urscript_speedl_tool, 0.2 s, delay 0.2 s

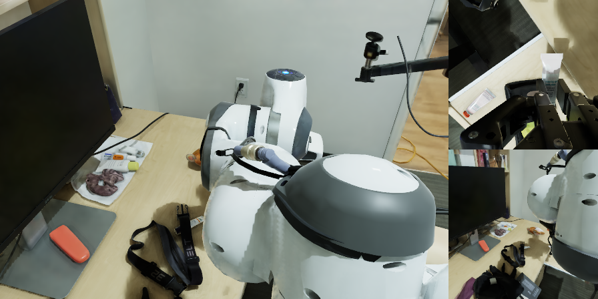R 116 696 632, 1 100 -1, -60 1 80, 17. Camera 779, 0 64 77, 100 0 0

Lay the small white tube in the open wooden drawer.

speedl(in_tool([-0.034, -0.021, 0.108, -0.03, 0.00, 1.25]), a=5)
rq_move(255)
